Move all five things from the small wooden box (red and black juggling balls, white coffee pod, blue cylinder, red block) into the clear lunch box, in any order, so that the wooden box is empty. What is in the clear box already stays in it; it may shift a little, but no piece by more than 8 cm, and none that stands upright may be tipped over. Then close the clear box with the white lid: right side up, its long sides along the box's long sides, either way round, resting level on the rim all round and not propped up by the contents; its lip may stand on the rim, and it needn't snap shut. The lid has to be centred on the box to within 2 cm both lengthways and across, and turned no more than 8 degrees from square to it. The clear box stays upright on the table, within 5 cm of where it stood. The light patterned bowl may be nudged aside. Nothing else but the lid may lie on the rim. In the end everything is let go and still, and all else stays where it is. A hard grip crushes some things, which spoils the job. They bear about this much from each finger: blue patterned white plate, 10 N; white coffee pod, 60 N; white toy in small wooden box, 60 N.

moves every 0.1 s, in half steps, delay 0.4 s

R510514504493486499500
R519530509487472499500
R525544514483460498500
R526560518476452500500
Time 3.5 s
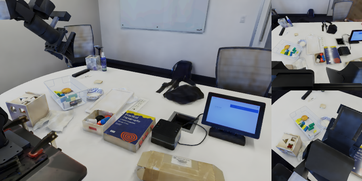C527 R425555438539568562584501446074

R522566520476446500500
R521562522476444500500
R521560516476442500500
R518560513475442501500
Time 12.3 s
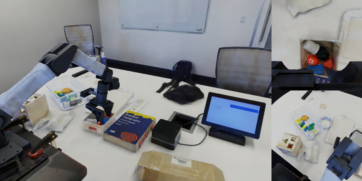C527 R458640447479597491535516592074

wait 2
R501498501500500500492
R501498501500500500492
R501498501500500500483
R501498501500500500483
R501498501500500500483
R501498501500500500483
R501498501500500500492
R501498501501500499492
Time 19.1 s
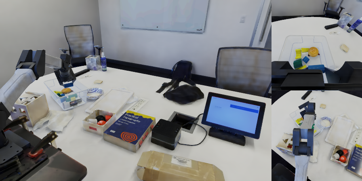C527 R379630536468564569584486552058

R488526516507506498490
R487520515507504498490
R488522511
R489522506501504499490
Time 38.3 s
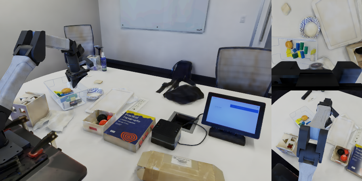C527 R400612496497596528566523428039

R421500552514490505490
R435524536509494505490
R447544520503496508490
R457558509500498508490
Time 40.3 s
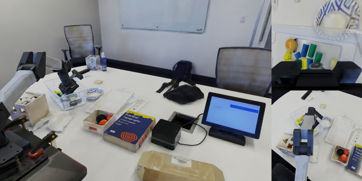C527 R380642515500591541574528439039

R465520476491496516490
R466520475489496515490
R467520471488496513490
R469520469487496515490
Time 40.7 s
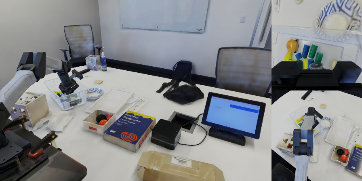C527 R380642517500590543574529439039

R469520469487494515490
R469520469487494515490
R471520469488494513490
R473520470486496512490
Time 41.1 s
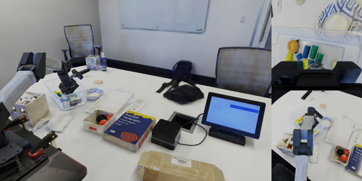C527 R380642518500590544574530439039

R479520470486496509490
R483520471488496505490
R489520471487498502490
R494518473489498501490
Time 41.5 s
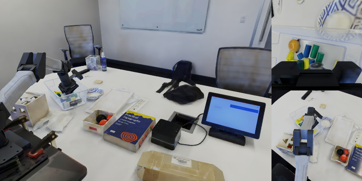C527 R378642518497590544573532440039

R497518476490500499490
R500516479491500498490
R502516480491500498490
R502516480491500498490
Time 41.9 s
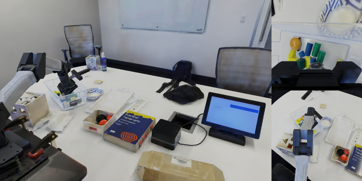C527 R376642517493590543573535441039

R502516480491500498490
R502516480491500498490
R502516480491500498490
R502516480491500498490
R502516480491500498490
R502516480491500498490
R502516480491500498490
R502480483496500496490
R499444486500498497490
R499458483497498497490
R501470490
R506478503504500496490
R515484508505502494490
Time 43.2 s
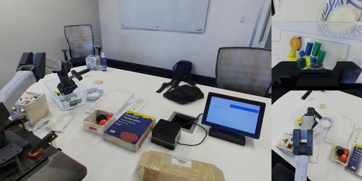C527 R376642516492590543573534440039

R518486510505504491490
R519492509504504493490
R519498506504504493490
R517502505504502493490
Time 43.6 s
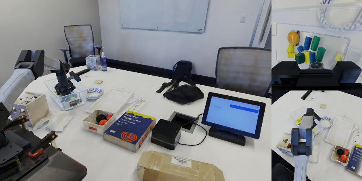C527 R373642512489592538573533440039

R517504505502502491490
R517502505502504491490
R517502505502504491490
R517502505502504491490
R517502505502502491490
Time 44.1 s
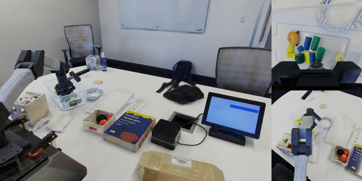C527 R373642512489592538573533440039

R517502505502502491490
R517502505502502491490
R517502505502504491490
R517502505502504491490
R517502505502504491490
R517502505502502491490
R517502505502502491490
R517502505502502491490
R517502505502504491490
R517502505502504491514
R517502505502504491513
R517502505504502493510
R521476530512504492500
R522462541518502492500
R522462541518502492500
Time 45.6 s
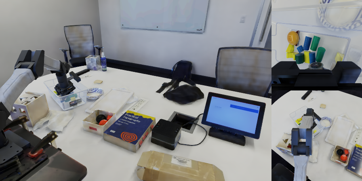C527 R373644510489593535573532439048

R520462540518502492500
R520464540517500493500
R515464537515500495500
R515444525511500499500
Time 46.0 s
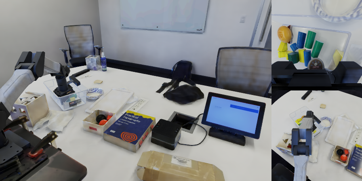C527 R372647507489594531572529437049

R520428510506500503500
R522396506506498505500
R520362505507496507500
R521332497507496507500
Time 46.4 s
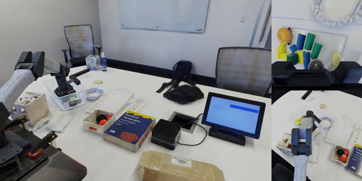C527 R374647508493594533574527438050

R518320489505494507500
R525356460495488506500
R533398436486482506500
R538434416478480507500
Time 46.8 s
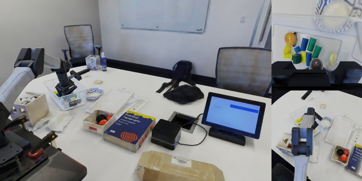C527 R378637510494593536575528440050

R545462406473476503500
R546476401472474501500
R544480400473470500500
R547476405476470497500
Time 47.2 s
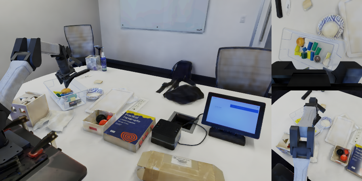C527 R384617509496592538578527444050

R552470409478468494500
R555468418481470494500
R557470419483470492500
R559474416481470491500
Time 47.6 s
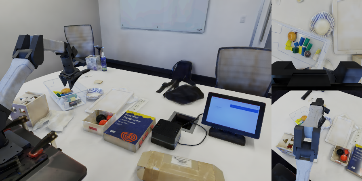C527 R394616497496596527585517450050

R557476416480470493500
R558478418480470493500
R558480418481470494500
R557480416481470494500
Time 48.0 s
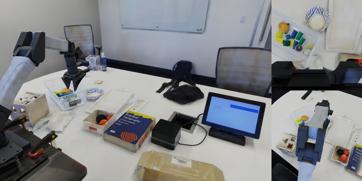C527 R404615487498598518592509462050

R557484416480472493500
R557488416480472493500
R555490415480470493500
R536488436486478495500
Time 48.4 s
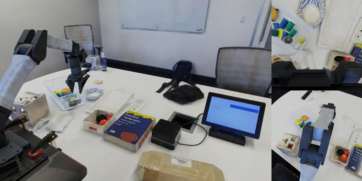C527 R414615477501600509597501475050

R538488440487478496500
R542490441488478495500
R550494432486476495500
R544494445491480495500
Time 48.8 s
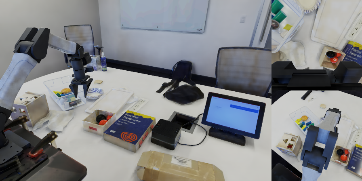C527 R423617465505600499599494489050

R548496449491480495500
R550496448493476493500
R556498440491474492500
R544494454494480495500
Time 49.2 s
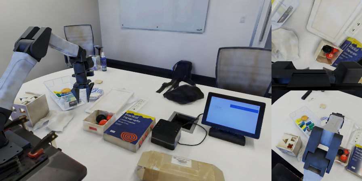C527 R430618454508599490600492501050

R548504471498482493500
R548512489504484493500
R545518489505486491500
R539518489504488493500
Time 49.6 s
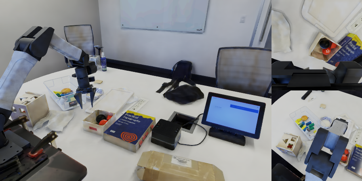C527 R437620444512598482599490513050

R531518498505492494500
R522518509507496498500
R515520511507498498500
R510524507
